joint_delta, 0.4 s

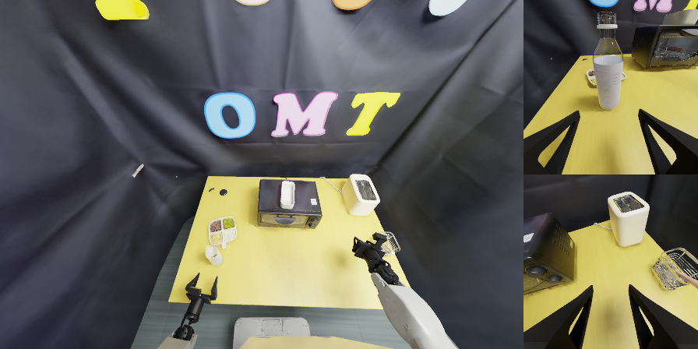R joints 27 -27 0 98 -44 -8 -17, 448 -412 189, 83 -17 -53, -29 -94 -16, 54. L joints -30 26 -14 -74 23 -38 2, 321 322 78, 96 -17 -20, -17 -99 0, 89. Torso joints -30. Base. Camera 161 59 995, 66 0 -75, 0 -100 0

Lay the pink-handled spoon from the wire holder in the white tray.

R513474467511496421476501 L500500500500500500500501 B500500500
